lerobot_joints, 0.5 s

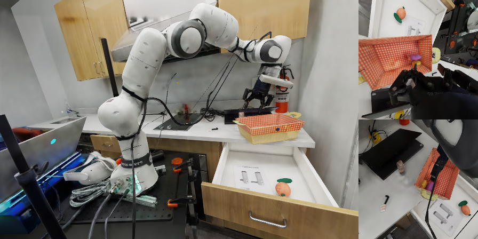R joints 0 35 26 -80 -4 93 -65, 570 245 361, -36 4 -93, -93 -1 36, 71. Camera 268 -541 573, -11 96 -27, 99 8 -13
{"j1.pos": 0.1, "j2.pos": 34.9, "j3.pos": 26.0, "j4.pos": -79.7, "j5.pos": -3.7, "j6.pos": 92.9, "j7.pos": -65.1, "grip.pos": 81}

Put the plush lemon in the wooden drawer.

{"j1.pos": 2.7, "j2.pos": 39.6, "j3.pos": 26.3, "j4.pos": -73.3, "j5.pos": -4.4, "j6.pos": 90.7, "j7.pos": -65.2, "grip.pos": 81}
